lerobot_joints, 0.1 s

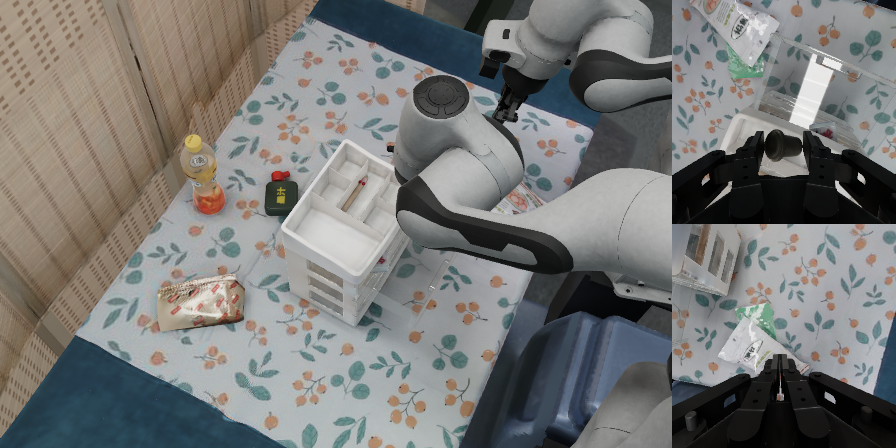R joints 8 -50 -12 -165 -9 124 -50, 324 -262 276, 16 3 -99, 16 -99 0, 1. L joints -7 -14 -25 -136 -14 131 96, 408 -35 280, 8 -13 -99, -25 96 -15, 37. Camera 264 610 1327, 20 -46 -87, -92 -39 0
{"right_j1.pos": 8.0, "right_j2.pos": -50.4, "right_j3.pos": -11.9, "right_j4.pos": -164.8, "right_j5.pos": -9.1, "right_j6.pos": 124.4, "right_j7.pos": -49.9, "right_grip.pos": 2, "left_j1.pos": -7.5, "left_j2.pos": -14.5, "left_j3.pos": -24.9, "left_j4.pos": -136.4, "left_j5.pos": -13.5, "left_j6.pos": 130.8, "left_j7.pos": 96.3, "left_grip.pos": 43}

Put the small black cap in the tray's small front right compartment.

{"right_j1.pos": 8.0, "right_j2.pos": -50.4, "right_j3.pos": -11.9, "right_j4.pos": -164.8, "right_j5.pos": -9.1, "right_j6.pos": 124.4, "right_j7.pos": -49.9, "right_grip.pos": 0, "left_j1.pos": -7.8, "left_j2.pos": -12.2, "left_j3.pos": -24.3, "left_j4.pos": -133.4, "left_j5.pos": -15.0, "left_j6.pos": 128.5, "left_j7.pos": 97.1, "left_grip.pos": 0}
